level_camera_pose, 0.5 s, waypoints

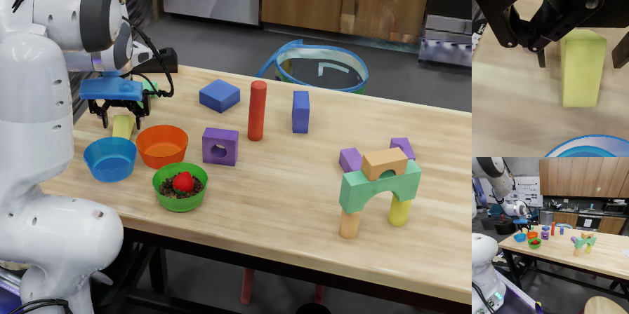R -270 961 1276, 0 100 -1, 100 0 -7, 78. Camera 983, 0 64 77, 100 0 0
R433740569500600499600500493078

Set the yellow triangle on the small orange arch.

R433740570500600499600500493078
